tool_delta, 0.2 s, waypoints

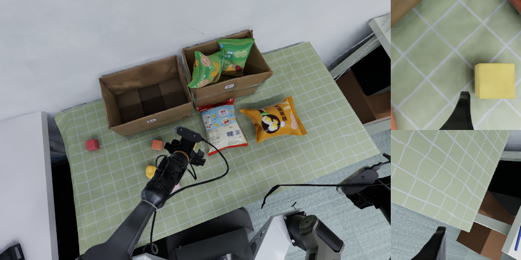R 468 508 24, 36 71 60, 43 -70 58, 99. L -22 683 114, 18 90 40, 91 1 -42, 67. Camera 763, 0 97 26, 100 0 0

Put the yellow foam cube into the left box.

R500500500500500500501 L497497537500500499495
